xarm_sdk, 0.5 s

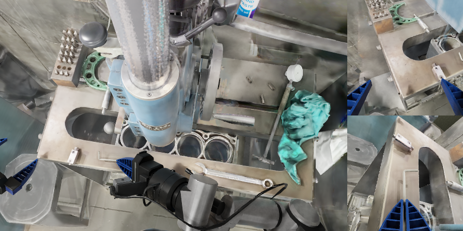R 277 160 23, 30 79 -54, 82 7 56, 4. L 245 412 115, 75 -33 -57, -39 -92 2, 102. Camera 164 -10 878, 31 5 -95, 16 -99 0
right.set_servo_cartesian([276.9, 159.9, 23.2, 133.5, -38.9, 128.6])
right.set_gripper_position(29)
left.set_servo_cartesian([245.1, 412.4, 115.0, 177.9, -55.4, -21.1])
left.set_gripper_position(850)

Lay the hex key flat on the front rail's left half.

right.set_servo_cartesian([276.0, 165.2, 15.5, 132.7, -38.7, 129.8])
right.set_gripper_position(133)
